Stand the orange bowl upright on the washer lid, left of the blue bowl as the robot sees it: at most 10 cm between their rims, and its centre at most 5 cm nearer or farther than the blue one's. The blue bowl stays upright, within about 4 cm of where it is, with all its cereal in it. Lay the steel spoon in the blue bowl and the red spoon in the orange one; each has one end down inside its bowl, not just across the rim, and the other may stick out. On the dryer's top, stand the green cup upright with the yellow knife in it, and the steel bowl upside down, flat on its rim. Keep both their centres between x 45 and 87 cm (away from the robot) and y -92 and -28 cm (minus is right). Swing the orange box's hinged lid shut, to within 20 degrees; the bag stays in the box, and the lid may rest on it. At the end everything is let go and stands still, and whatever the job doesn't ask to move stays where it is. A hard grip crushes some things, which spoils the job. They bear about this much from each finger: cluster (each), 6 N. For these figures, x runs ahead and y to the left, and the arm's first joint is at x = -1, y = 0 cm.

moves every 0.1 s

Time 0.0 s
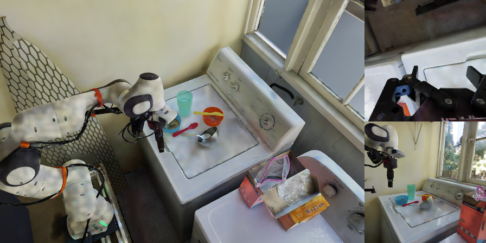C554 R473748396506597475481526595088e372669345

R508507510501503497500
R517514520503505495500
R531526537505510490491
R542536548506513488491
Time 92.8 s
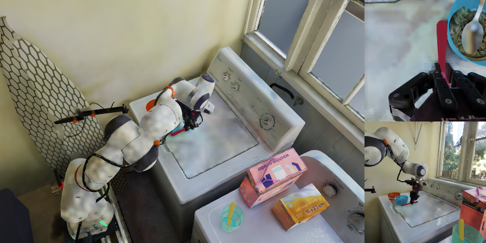C554 R503793451471595486456500590016e452695369

R519466485
R515443489500503502490
R507423495500505504490
R483414510500509509490
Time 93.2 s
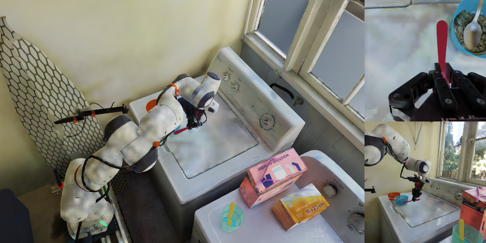C554 R506783449468594487458498591016e452695369

R463412523500513513490
R446423534499517517490
R437434540498520519490
R431451543496522522490
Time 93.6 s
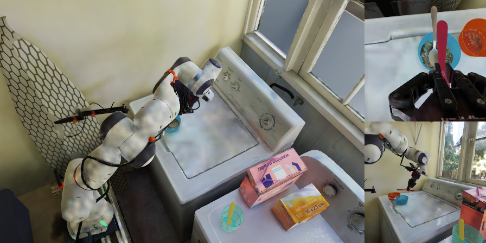C554 R491764460452588494473492596016e450693372

R429463544495523524490
R428480544494523525490
R428494544493522526490
R433509540492520525490
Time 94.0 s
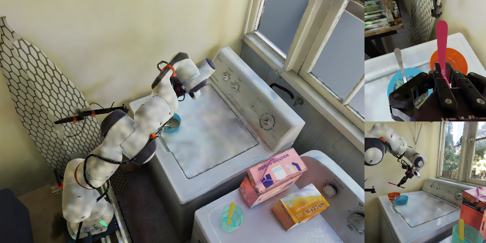C554 R469761474432573502494492600016e450695375

R439518539492519523490
R452517531493516518490
R463513524494513514490
R479501514496509508490
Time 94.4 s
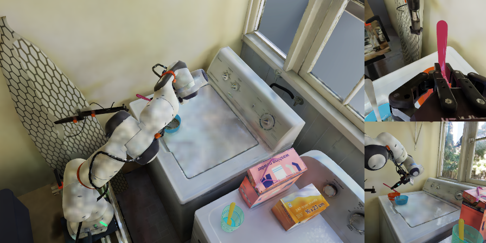C554 R454770483420559508508498600016e452699377

R491492508497506504490
R498486504498505502490
R500483504499504501490
R500484503499504501490
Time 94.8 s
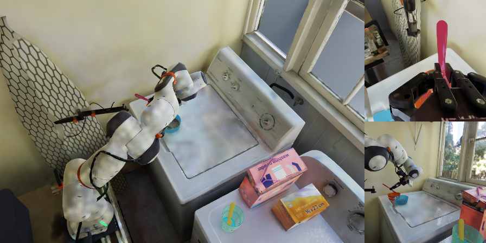C554 R452771484418557509510499599016e452699377

R501484503499503500490
R502486501
R502489500
R502492499
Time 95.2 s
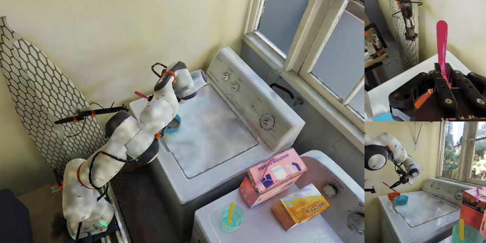C554 R453768485419557510513500599016e452698377

R501496499
hold
R499501498
R499502498
R499502498
R499502498
R499502498
R499502498
R499502499
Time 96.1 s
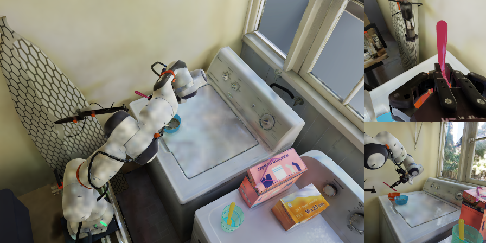C554 R453767484419558510513500599016e451698376

R500502499
hold
hold
hold
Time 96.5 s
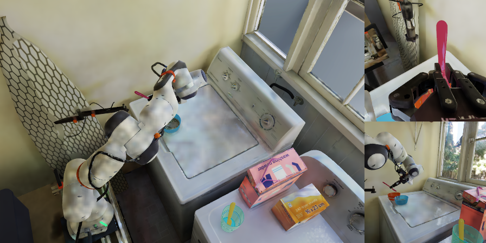C554 R453767484419557510513501599016e452698376

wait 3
R502513500
R504526501
R504536501
R504541503501500498490
R503541504502500497490
